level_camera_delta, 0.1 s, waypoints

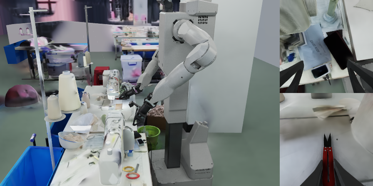R -190 865 2226, -87 48 7, 7 -1 100, 18. L -32 738 1471, -57 82 7, 12 -1 99, 81. Base. Camera 879, 0 34 94, 100 0 0

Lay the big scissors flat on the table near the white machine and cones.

R499499499499499499482 L541521330500501516501 B500500500
